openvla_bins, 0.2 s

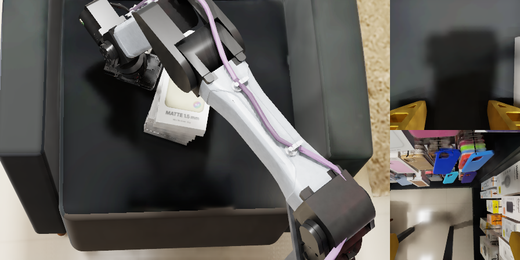R 515 457 529, 39 31 86, 8 92 -37, 93. L -109 -116 1369, 6 7 100, 94 32 -8, 48. Camera 1236, 8 -39 -92

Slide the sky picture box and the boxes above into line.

128 128 128 128 128 128 255 130 128 129 129 128 128 134
